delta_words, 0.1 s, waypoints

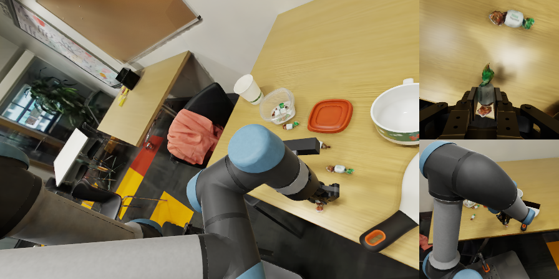R -126 524 179, 0 100 0, 94 0 -33, 18. Camera 585, -54 60 60, 74 67 0

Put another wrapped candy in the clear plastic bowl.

R right 10 up 10 away 59 cw 5 close 18
